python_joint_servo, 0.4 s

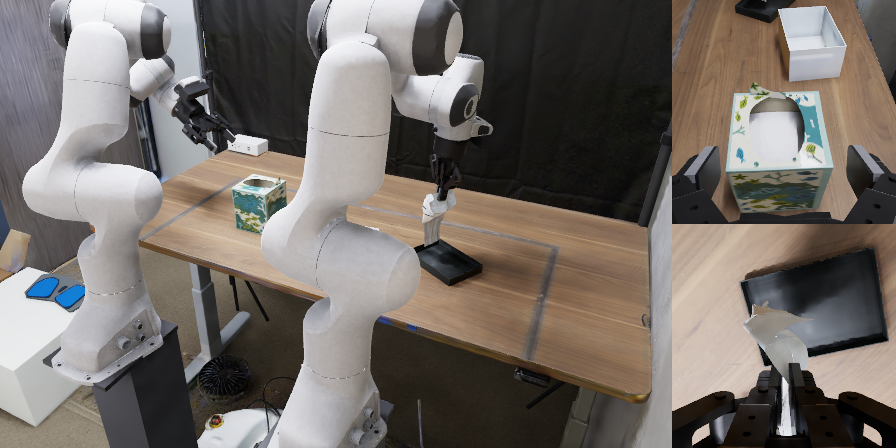R joints -8 8 6 -123 5 132 -5, 566 -257 198, 3 8 -100, -70 -71 -8, 5. L joints 16 24 18 -103 -49 85 95, 533 365 234, -2 -82 -58, -100 2 1, 74. Camera -606 -544 764, 79 38 -48, 44 -90 0
right.servo_j([-0.133, 0.143, 0.099, -2.141, 0.086, 2.309, -0.095])
right.gripper.move(0.005)
left.servo_j([0.279, 0.425, 0.311, -1.793, -0.853, 1.489, 1.653])
left.gripper.move(0.074)

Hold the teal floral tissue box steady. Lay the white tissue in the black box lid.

right.servo_j([-0.118, 0.158, 0.082, -2.123, 0.090, 2.315, -0.103])
right.gripper.move(0.000)
left.servo_j([0.278, 0.425, 0.311, -1.793, -0.853, 1.490, 1.653])
